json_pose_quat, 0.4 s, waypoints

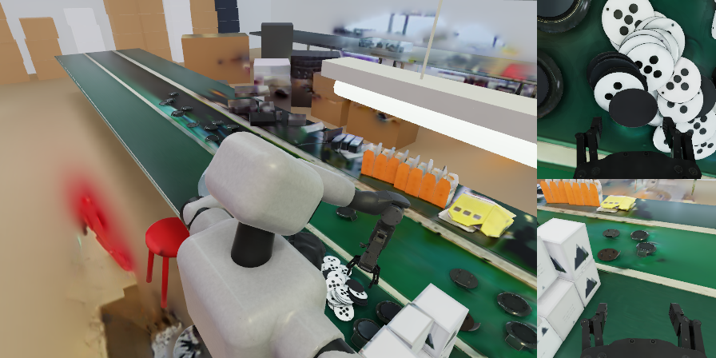R 259 -443 225, 90 34 -28, 35 -94 -1, 72. L 452 54 43, -32 4 -95, -34 93 15, 71. Camera -211 -349 868, 50 70 -52, 81 -58 0
{"right": {"position": [0.259, -0.443, 0.225], "rotation": [0.110, -0.788, -0.139, -0.589], "gripper": 0.072}, "left": {"position": [0.452, 0.054, 0.043], "rotation": [0.155, 0.186, -0.969, -0.049], "gripper": 0.071}}

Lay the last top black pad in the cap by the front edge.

{"left": {"position": [0.447, 0.056, 0.031], "rotation": [0.163, 0.184, -0.968, -0.047], "gripper": 0.072}}
